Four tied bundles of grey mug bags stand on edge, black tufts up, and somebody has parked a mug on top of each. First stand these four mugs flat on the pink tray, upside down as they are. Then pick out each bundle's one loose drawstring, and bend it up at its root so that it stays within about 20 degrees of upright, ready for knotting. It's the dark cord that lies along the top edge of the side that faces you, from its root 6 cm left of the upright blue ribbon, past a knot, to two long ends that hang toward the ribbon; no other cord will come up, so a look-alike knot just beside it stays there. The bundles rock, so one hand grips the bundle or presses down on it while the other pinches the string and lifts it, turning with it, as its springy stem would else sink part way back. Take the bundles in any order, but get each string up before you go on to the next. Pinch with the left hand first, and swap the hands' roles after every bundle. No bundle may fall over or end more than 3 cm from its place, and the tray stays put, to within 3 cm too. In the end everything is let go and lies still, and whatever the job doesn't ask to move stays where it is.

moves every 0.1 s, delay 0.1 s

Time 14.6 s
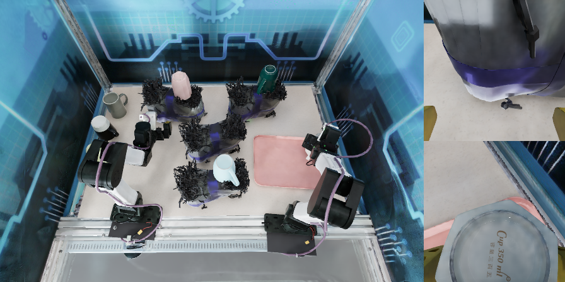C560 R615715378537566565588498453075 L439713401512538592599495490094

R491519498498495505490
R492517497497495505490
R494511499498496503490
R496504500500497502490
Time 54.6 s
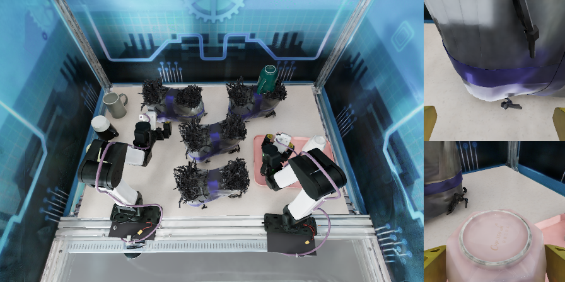C560 R573713382544519588589506454073 L439714401512538592599495490094

R510518493494505496490
R511518492494505496490
R511519492494505496490
R510516493494505497490
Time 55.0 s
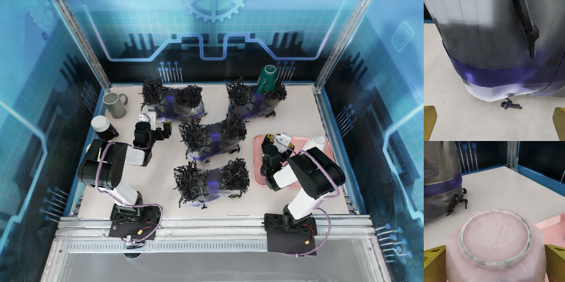C560 R574714382545519587588505454073 L439714401512538592599495490094

R507512494495504497490
R506512495495502497490
R504511495494501497490
R503511496494500498490
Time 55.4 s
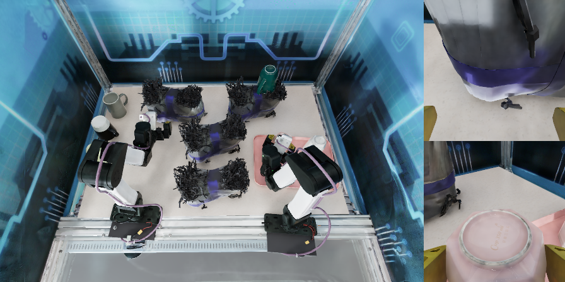C560 R575714381548518586587505451073 L439714401512538592599495490094

R502511496494500498490
R502511496494500498490
R502511496494500498520
R502510496495500498520
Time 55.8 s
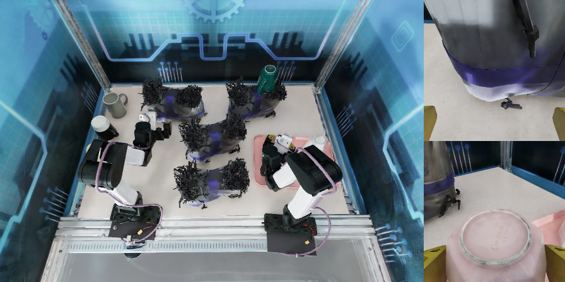C560 R575714381548518586587505450075 L439714401512538592599495490094

R501509497495500498515
R496498502
R496495503
R496495503503498501500
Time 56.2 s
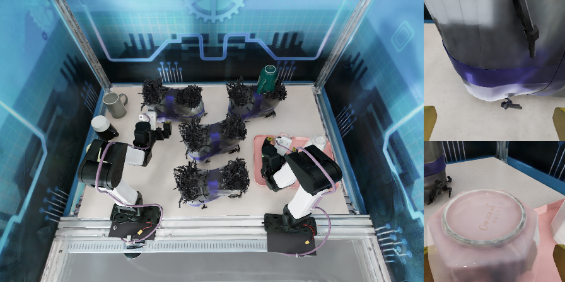C560 R577718380550523584586499449092 L439714401512538592599495490094

R494482500503498501500
R492470496503499501500
R492458493503499501500
R491454492503500501500
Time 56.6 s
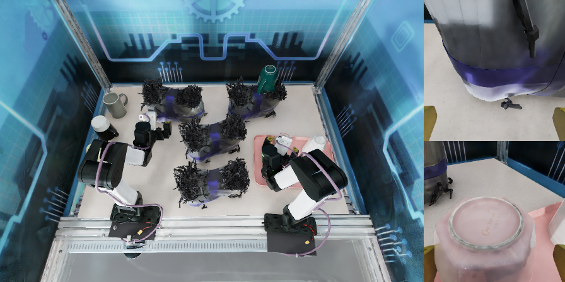C560 R576714378549522584587499450092 L439714401512538592599495490094

R489457498
R487458503498501501500
R483456515496503502500
R480452524496504502500
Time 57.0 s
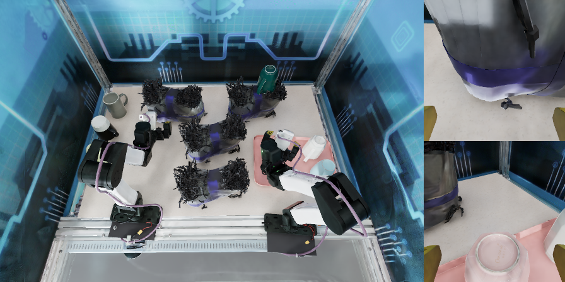C560 R573701378549521585586501450092 L439714401512538592599495490094

R478452530495505503500
R477457531494505502500
R478464530493505502500
R478467529493505502500
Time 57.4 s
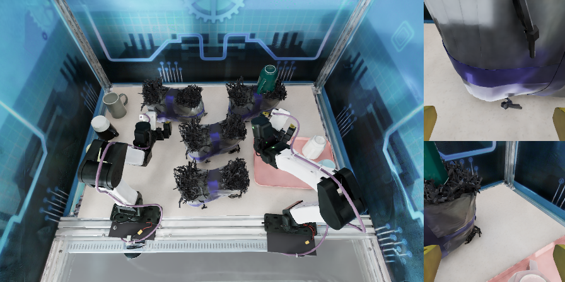C560 R565684390552525582584503446092 L439714401512538592599495490094

R478469529494505502500
R478470529494505503500
R478474528495505503500
R479476527495505502500
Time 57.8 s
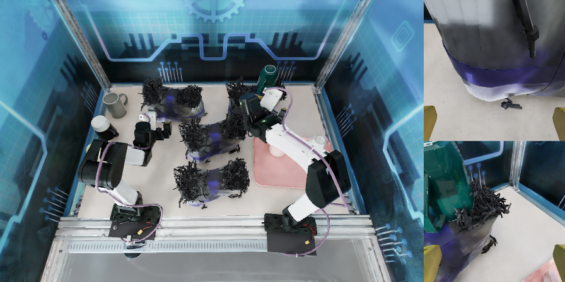C560 R558674402555532578581502442092 L439714401512538592599495490094

R480480524495505502500
R482483521495504502500
R488488513496503501500
R490491509497503501500
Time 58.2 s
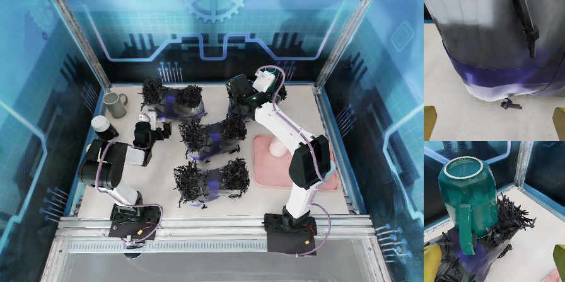C560 R551668412557536574579502438092 L439714401512538592599495490094

R491492508497503500500
R489491511
R490493508
R492493506499501501500
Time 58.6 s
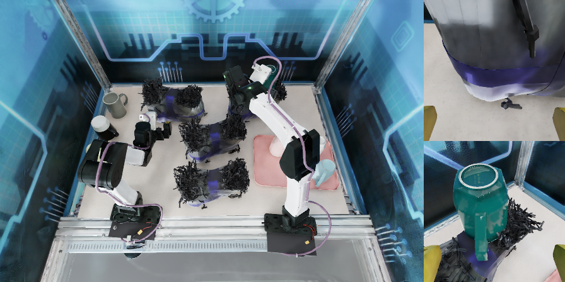C560 R549666416558539571577500437092 L439714401512538592599495490094

R493492506
R493491507
R493493506500501501500
R492494507
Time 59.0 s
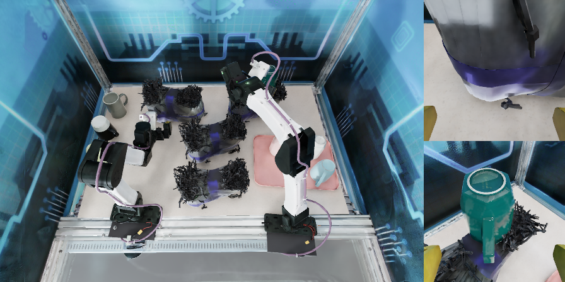C560 R547664418559540570577499436092 L439714401512538592599495490094

R492495506
R494497503
R495498501
R495497501
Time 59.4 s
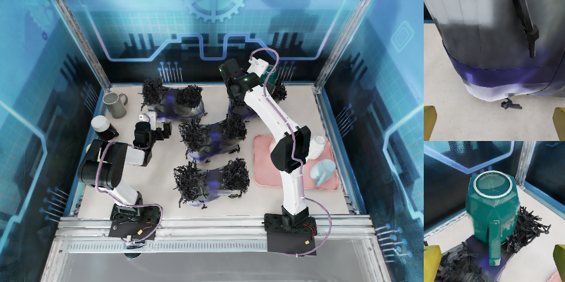C560 R546664420560541569576498435092 L439714401512538592599495490094

R495496501
R495496502
R494496502
R495496502
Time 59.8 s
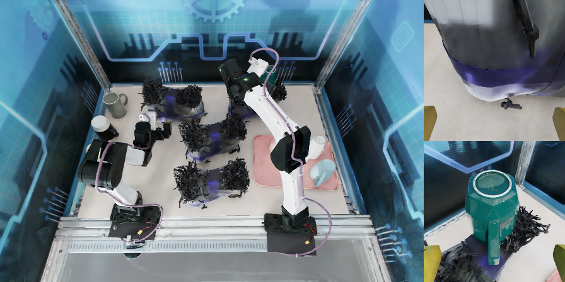C560 R546664420560541569576498435092 L439714401512538592599495490094

R497498501
hold
hold
hold
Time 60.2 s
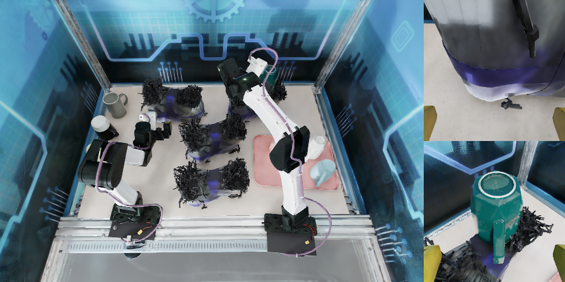C560 R545663420559541570576500436092 L439714401512538592599495490094

R509506511500501500500
R518512521
R518514524500501500500
R524519529
R523524532
R514522526498497500500
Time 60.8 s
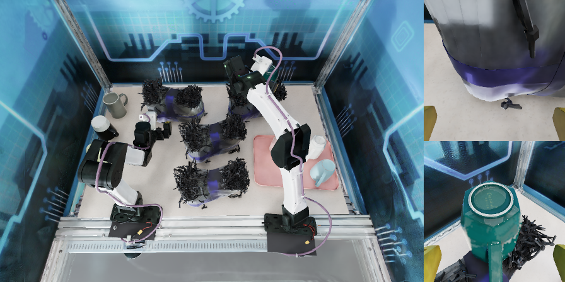C560 R552666426562540568574500433092 L439714401512538592599495490094

R513520526499497501500
R512519526499496501500
R511517524499496501500
R511517521499497501500
